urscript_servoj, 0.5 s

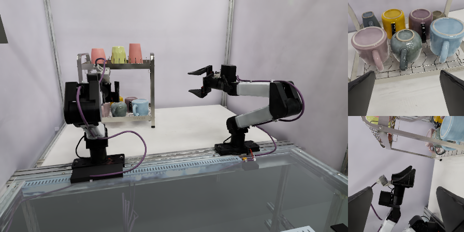R joints 14 30 22 11 -24 79, 227 -147 287, 79 61 5, 16 -13 -98, 89. L joints 1 37 17 18 15 3, 298 266 222, 97 -26 -1, -26 -96 -6, 88. Camera -824 188 469, 92 -22 -31, -23 -97 0
servoj([0.2496, 0.5269, 0.3809, 0.1869, -0.4168, 1.3855]) # right
rq_move(4) # right
servoj([0.0089, 0.6448, 0.3037, 0.3191, 0.2692, 0.0570]) # left
rq_move(8) # left

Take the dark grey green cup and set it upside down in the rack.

rq_move(0) # right
servoj([-0.0377, 0.4765, 0.1766, 0.3583, 0.1582, -0.0103]) # left
rq_move(1) # left
